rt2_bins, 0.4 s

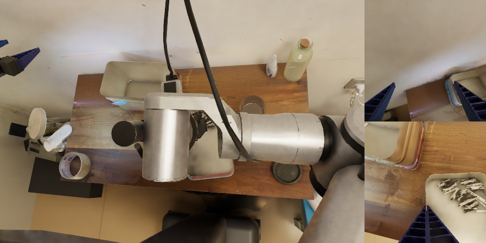R 297 -37 109, 32 19 -93, 17 -98 -14, 2. L 441 315 316, 78 -22 -58, -28 -96 -1, 103. Camera 161 -198 705, 24 26 -94, 7 -97 -25

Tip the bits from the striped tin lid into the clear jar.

0 147 114 131 130 137 76 255 128 128 128 128 128 128 0
